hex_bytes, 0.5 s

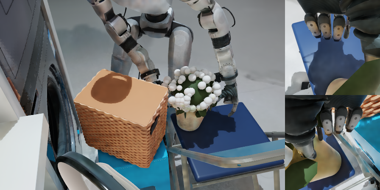R 113 684 680, 76 60 25, 6 -44 89, 36, tips -23 -82 130, -24 -134 132, -7 -90 78, 6 -94 73, 21 -99 74. L 294 700 656, -61 72 -33, 77 64 -4, 76, tips -13 54 140, -18 153 140, 3 91 84, 15 95 78, 26 99 74. Camera 863, -1 69 72, 100 1 0

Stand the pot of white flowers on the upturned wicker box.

6C18397C17D17B277A9F88008008008008008008008008008008008008008008007FE73C7FB8C47897C028D800800800800800800800800800800800800800800800
